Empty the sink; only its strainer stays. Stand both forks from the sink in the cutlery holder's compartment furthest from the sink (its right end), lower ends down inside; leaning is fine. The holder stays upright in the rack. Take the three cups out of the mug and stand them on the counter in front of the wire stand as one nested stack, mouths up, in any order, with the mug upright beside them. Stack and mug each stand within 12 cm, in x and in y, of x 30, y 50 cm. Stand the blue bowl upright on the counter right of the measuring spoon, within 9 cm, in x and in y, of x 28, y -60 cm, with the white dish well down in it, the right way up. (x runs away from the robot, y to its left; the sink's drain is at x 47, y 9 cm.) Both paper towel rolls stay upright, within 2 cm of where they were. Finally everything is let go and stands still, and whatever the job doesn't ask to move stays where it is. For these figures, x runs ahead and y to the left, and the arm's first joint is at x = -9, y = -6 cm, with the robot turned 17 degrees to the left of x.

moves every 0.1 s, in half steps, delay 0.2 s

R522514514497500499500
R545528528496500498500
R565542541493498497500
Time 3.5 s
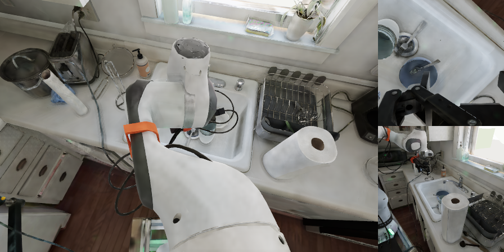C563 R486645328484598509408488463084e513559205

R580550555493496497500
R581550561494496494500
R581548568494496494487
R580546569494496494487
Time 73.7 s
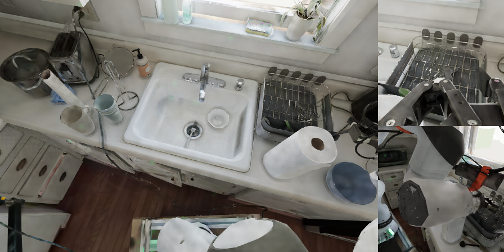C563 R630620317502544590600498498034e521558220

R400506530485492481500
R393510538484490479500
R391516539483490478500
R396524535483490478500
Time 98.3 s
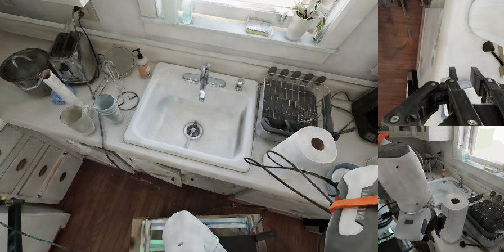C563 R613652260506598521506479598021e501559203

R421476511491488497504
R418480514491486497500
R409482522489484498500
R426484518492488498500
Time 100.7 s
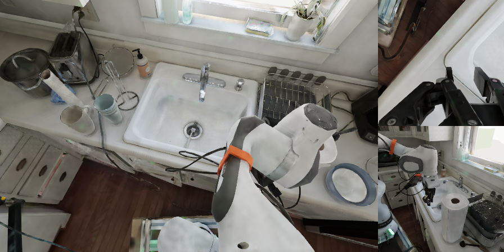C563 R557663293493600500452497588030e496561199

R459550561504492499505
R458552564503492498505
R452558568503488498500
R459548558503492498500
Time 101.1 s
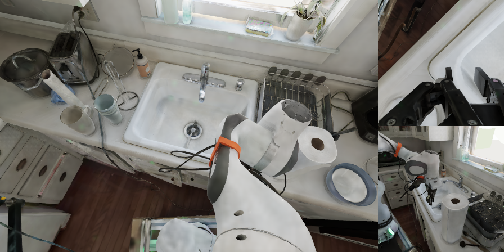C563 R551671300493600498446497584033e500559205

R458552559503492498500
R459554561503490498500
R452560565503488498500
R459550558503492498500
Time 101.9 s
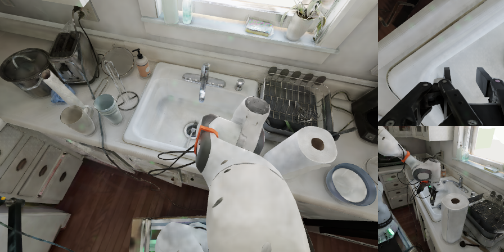C563 R539687312494600497434499575036e507557221

R456550568503492498500
R455552570502492496500
R449558575502490496500
R456548568502492496500
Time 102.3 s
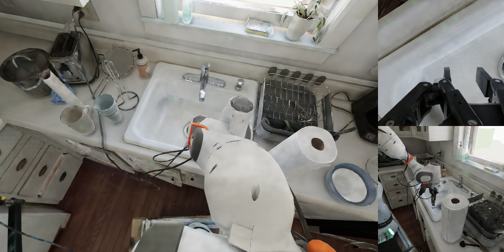C563 R533695318496600496428500570036e509557231

R456552568502492496500
R458554571501490494500
R453560574500488493500
R460550567503492493500
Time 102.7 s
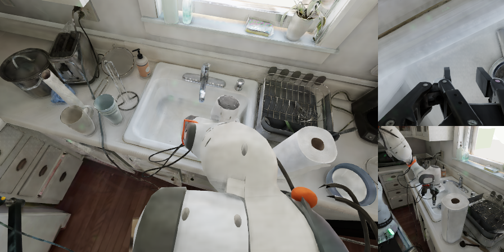C563 R526703324496600495424500565036e511558241

R456554568503490493500
R455556570503490493500
R449560575502488492500
R456550568503492493500
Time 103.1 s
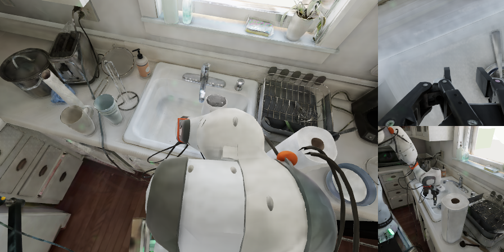C563 R520711330498600493419502559036e513562253

R452552568501490494500
R451556571501490494500
R447560576503488493500
R456552568503490493500
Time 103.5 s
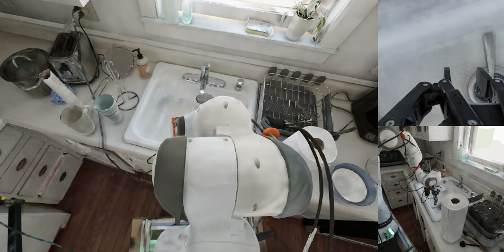C563 R513719336501600491415505552036e513567263

R457550565503492493500
R463546560503492493500
R468540560504494492500
R472536555504494492500
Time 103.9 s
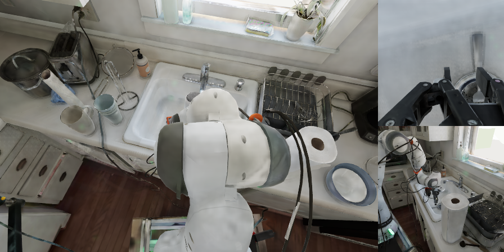C563 R506726342503599490411507546036e512572272

R477528549506496494500
R482522545504498495500
R486516540506498494500
R489514538506498494500
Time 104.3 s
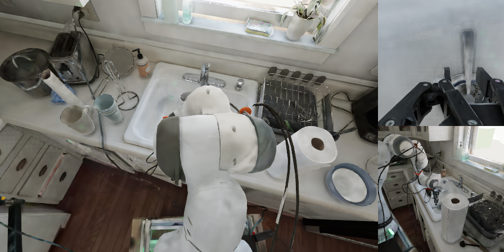C563 R502732346504599489410508542036e510577278

R490512535506498494500
R489512534504500495500
R487512535504500495500
R489508531503500493500
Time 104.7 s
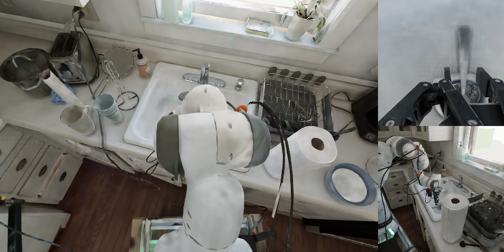C563 R500734348504599489409508540036e509580281

R492504527504500492500
R496500522504502492500
R499496520504502495500
R499494520504502495500
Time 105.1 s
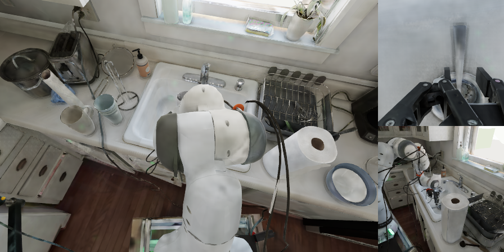C563 R499736350505599489408509539036e509581283

R500494522504502495500
R499496517504502495500
R498498511
R498500504
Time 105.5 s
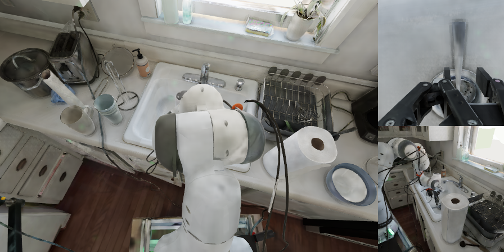C563 R499735351506599490408509539036e508582283

hold
hold
hold
hold
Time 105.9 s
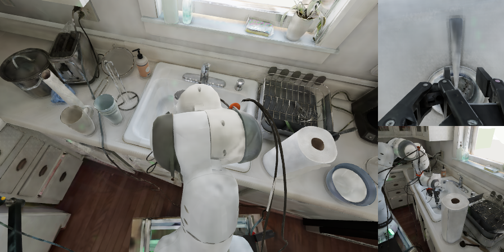C563 R499735352507599491409510540036e507582283

hold
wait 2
R502524496500494500500
R504550492500486500500
R504566492500488500500
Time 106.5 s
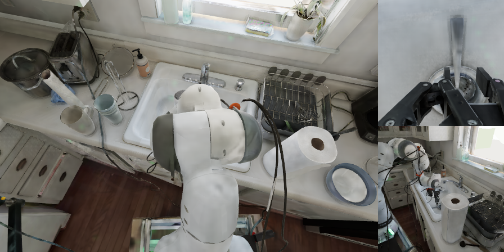C563 R499736352508599491409510540036e507582283

R502574496501490502500
R501566502502494503500
R500554507504496502500
R499538510504496502500
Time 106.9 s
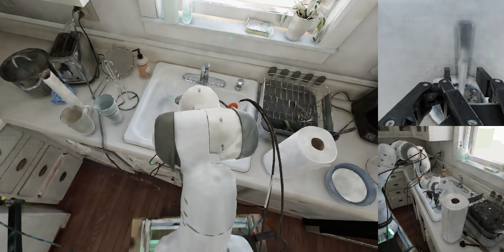C563 R500743349509599489408512536036e507586287

R499526513504496502500
R498514511504496502500
R498510511506496501500
R498508508504496502500
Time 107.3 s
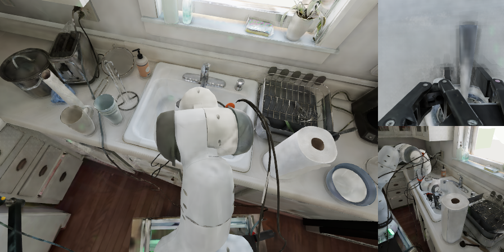C563 R500749349508599489407512536036e507590290

R497508507504496502500
R497508507504496502500
R497508507504496502500
R497508507504496502464
R498508504503496501464
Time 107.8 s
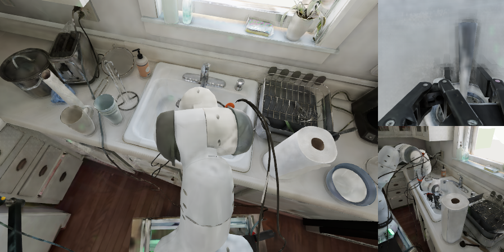C563 R500749350508599490407511536036e507590290

R499508498501498502467
R504508495498500501477
R507508493498500501485
R507508493498500501485
